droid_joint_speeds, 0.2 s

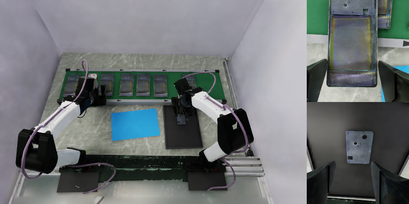R joints 23 88 56 -44 4 17, 251 -198 58, 23 3 -97, 10 -100 -1, 60. L joints -12 73 45 -21 -11 -9, 318 261 102, 67 4 -74, 4 -100 -1, 80. Camera -181 -15 962, 49 -3 -87, -1 -100 3

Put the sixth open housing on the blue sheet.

[-0.01, 0.04, -0.05, 0.07, 0.01, 0.02, 0.30, 0.36, 0.25, 0.16, 0.14, 0.31, 0.26, 0.28]
